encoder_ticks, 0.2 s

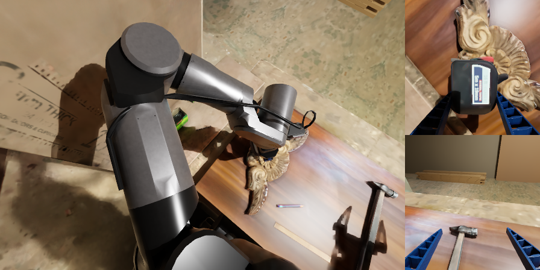R joints 6 -10 -31 -119 114 -53 42, 432 -322 168, 92 24 -30, 25 -97 0, 101. L joints -78 79 -84 -125 -102 -56 -122, 331 193 117, 18 -16 -97, -59 -81 2, 65. Camera 86 258 726, 23 18 -96, 64 -77 0
2121,1933,1695,694,3349,1446,2523,101,1161,2951,1097,624,883,1409,656,65

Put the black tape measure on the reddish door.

2121,1933,1695,694,3349,1446,2523,101,1158,2899,1121,624,863,1378,622,25
